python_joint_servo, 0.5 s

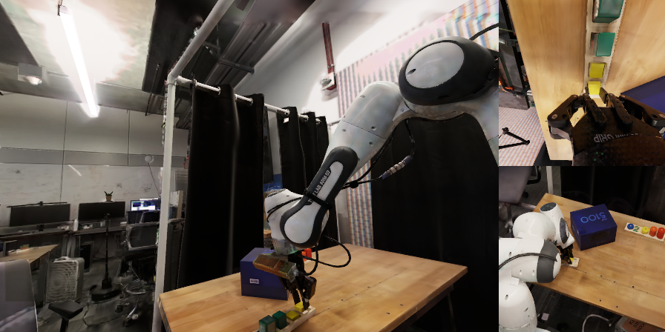R joints 14 7 4 -135 -22 138 108, 490 117 37, 5 -22 -97, 97 26 -1, 27. Camera -59 514 366, 90 -41 14, -41 -91 -5
arm.servo_j([0.243, 0.117, 0.067, -2.351, -0.381, 2.400, 1.892])
arm.gripper.move(0.027)

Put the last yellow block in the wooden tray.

arm.servo_j([0.242, 0.119, 0.059, -2.340, -0.406, 2.392, 1.903])
arm.gripper.move(0.001)
